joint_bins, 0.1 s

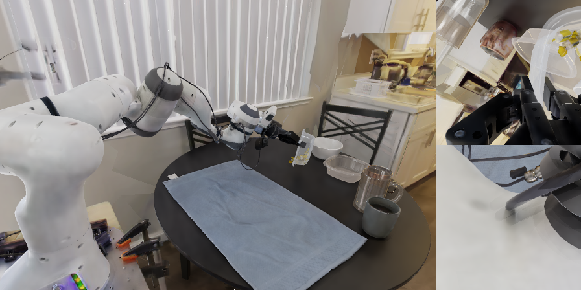R joints 42 81 -54 -57 -18 145 64, 884 90 167, 64 -64 -43, 43 76 -49, 17. Camera 51 -501 582, 51 76 -40, 83 -56 1

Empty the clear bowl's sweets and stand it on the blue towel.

131 133 122 128 125 125 134 1
